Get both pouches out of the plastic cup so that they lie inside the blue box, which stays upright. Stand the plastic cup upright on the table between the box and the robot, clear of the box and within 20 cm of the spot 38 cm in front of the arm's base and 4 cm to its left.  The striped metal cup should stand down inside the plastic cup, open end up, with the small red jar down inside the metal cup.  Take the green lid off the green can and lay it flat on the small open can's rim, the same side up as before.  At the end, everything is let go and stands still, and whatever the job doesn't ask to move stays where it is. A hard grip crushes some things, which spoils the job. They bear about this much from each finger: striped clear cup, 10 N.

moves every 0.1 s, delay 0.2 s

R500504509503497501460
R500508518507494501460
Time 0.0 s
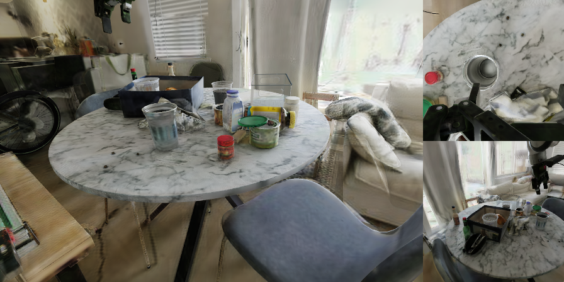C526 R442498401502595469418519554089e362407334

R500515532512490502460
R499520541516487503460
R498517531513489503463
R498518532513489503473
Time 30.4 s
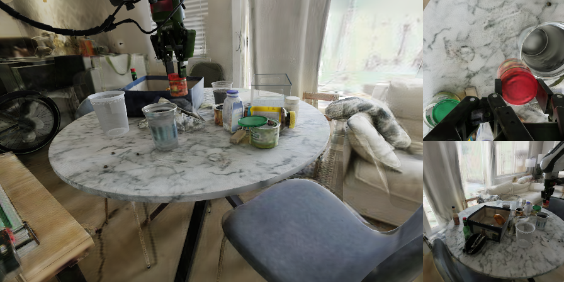C526 R479526384502600496425504566043e379410344

R473507508503510501490
R478506504501508501490
R482506500500507500490
R484506499500507500490
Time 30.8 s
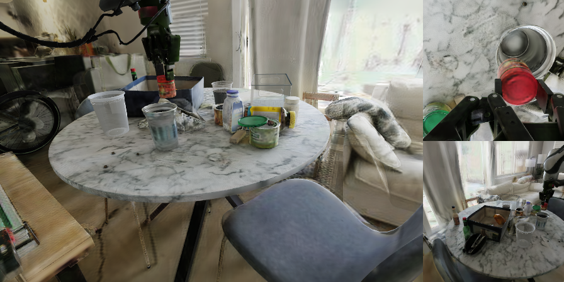C526 R472528388500600500432500573043e379409333

R484506499500507500490
R484507499500506501490
R485506498500506501490
R488506496499504500490
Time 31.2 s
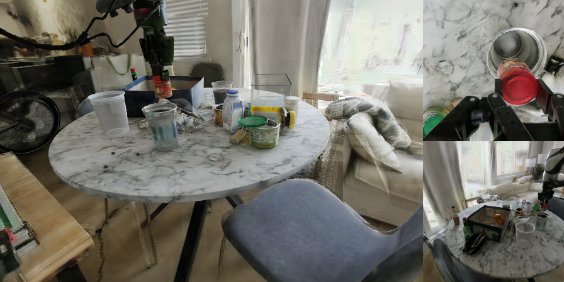C526 R469528390500600501436500577043e379409330

R490505495499503500490
R491505495
R492505494
R493505494
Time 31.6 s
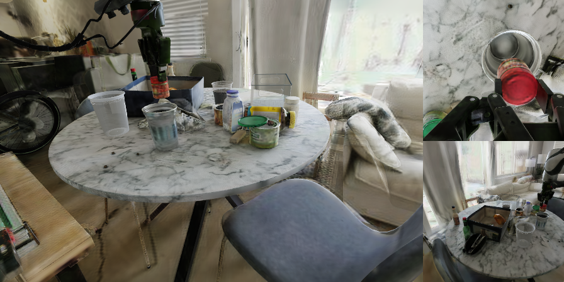C526 R467528391500600501439499579043e379409329

R493505494
R493504495
R495502497
R498501499
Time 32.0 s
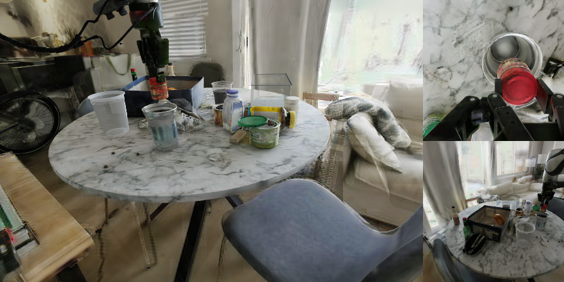C526 R466529390500600500439500579043e379409328

hold
hold
hold
hold
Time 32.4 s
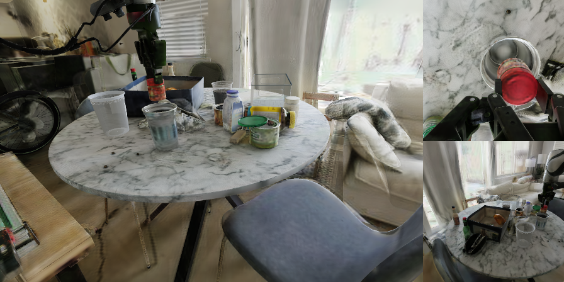C526 R465529390500600501440499580043e379409326

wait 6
R502508500
R501516501
R500527502
R498536504
R499541504
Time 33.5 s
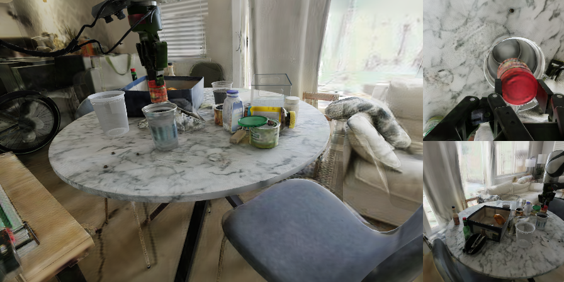C526 R466531389501600500440500580043e379409329

R501541502
R503532500497498499490
R504528499497498498490
R503524501
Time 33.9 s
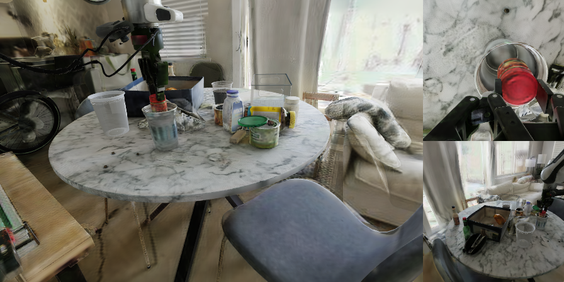C526 R464542390499600503441497581043e378410342

R501522502
R501520501
R500516501
R500513502
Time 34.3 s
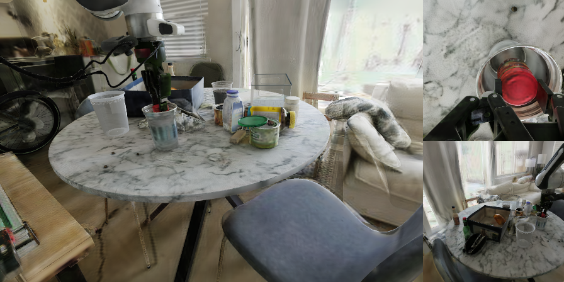C526 R465549390501600499440501580043e377412355

R499512503
R499511504
R499511504
R499510504
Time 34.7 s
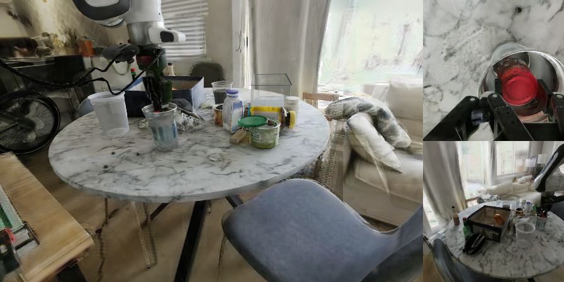C526 R465552389501600499440502580043e377414360

R499508505
R499505505
R499503505
R500502506
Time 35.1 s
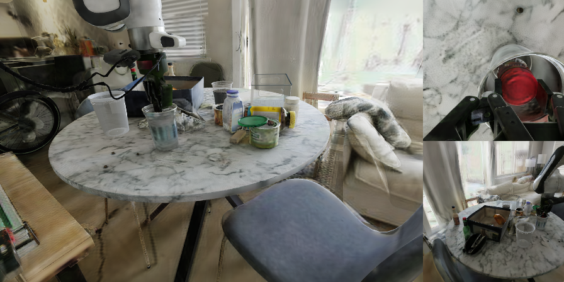C526 R465555389501600498440502580043e378415363

R499501506
R499501506
R500501505
R500500504
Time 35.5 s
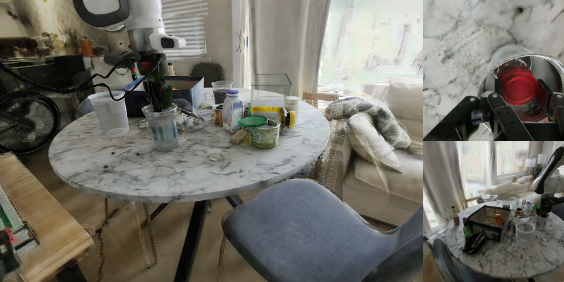C526 R465555389501600499440501580043e378415363

R501499502
hold
hold
hold
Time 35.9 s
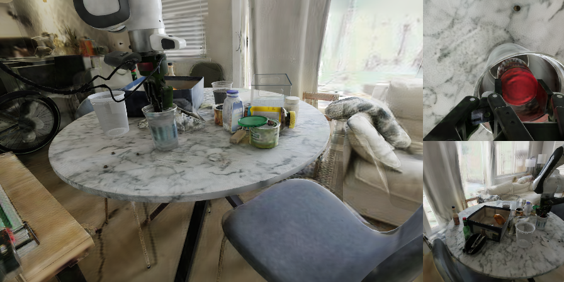C526 R465555390500600500439500580043e378415363

hold
R499500500500500501514
R499500500500500501508
R499500500500500501508
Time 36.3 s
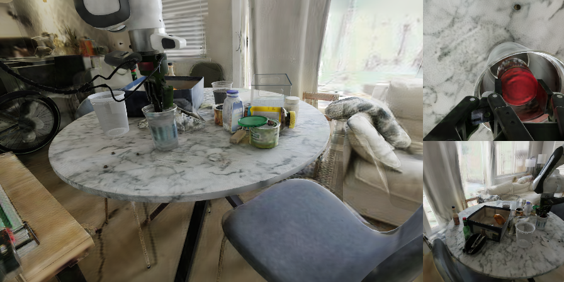C526 R465555390501600501439500580043e378415363

hold
hold
hold
hold
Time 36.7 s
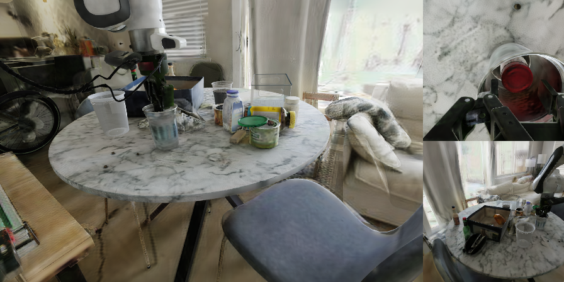C526 R466555390501600501439500580051e379415363

R499491500499500501475
R499482500499500500475
R500466499499500500477
R497452500500501500487
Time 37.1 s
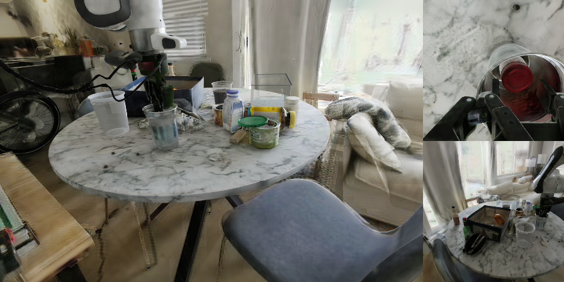C526 R466555390500600500439500579044e378415362

R490450507499502499500
R483453513499502498500
R476473519498502497500
R475489521497501496500
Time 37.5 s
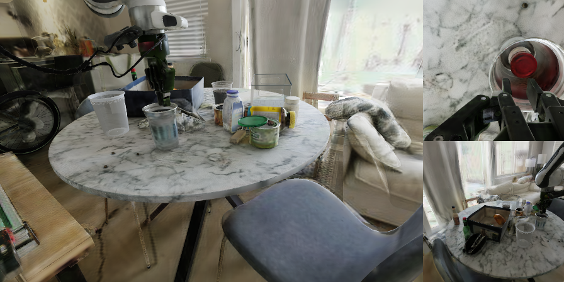C526 R468543389504600494439507579025e377412353

R476502519495501495500
R479509515493501495500
R483511511494501495500
R487510507494501495500
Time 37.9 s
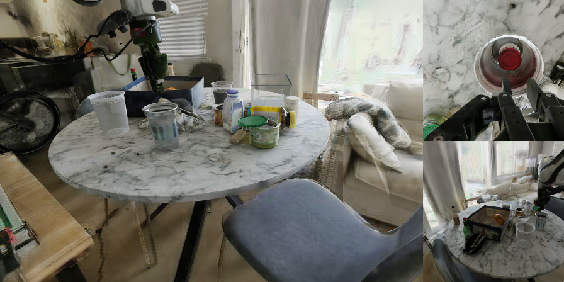C526 R464537395507599491440511579025e378409341

R491509505494501495500
R491508505494500495500
R491508506494500495500
R491508506494500495500
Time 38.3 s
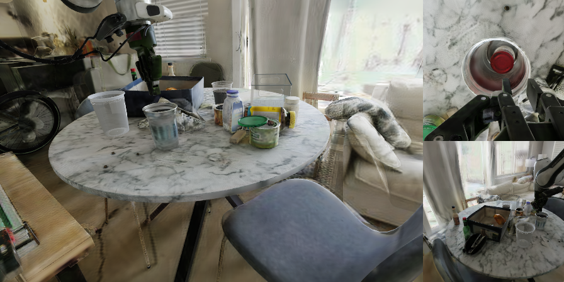C526 R461539397510599486440517578025e377409344

R493506504496501496500
R495505502497501497500
R497503500498500497500
R498502500498500497500
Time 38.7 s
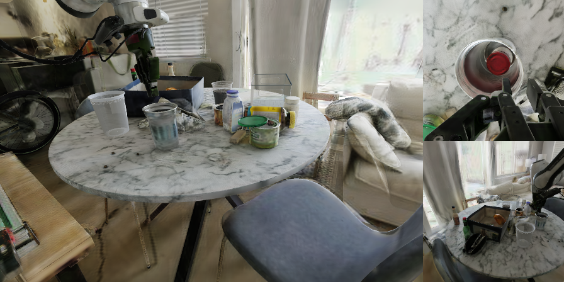C526 R459541399512598482441521578025e376410347

R498501500
R498501500
R497502501
R497502500
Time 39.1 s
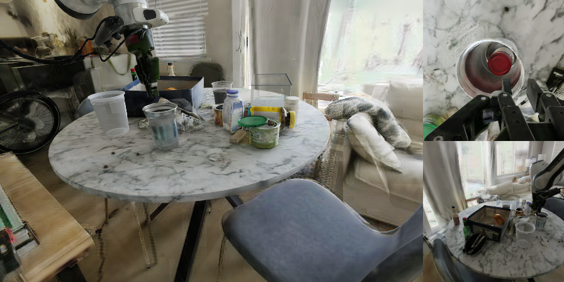C526 R459541399514597481441523577025e376410348

R497502499
R499501498
hold
hold
